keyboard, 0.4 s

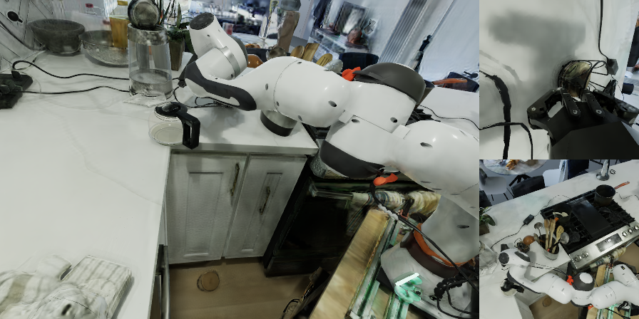R 4 396 874, 23 82 52, 34 -57 75, 24. Camera 439, 10 62 78, 99 -17 0

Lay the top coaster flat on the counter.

> d1 r35 s3 i8 l4 x14
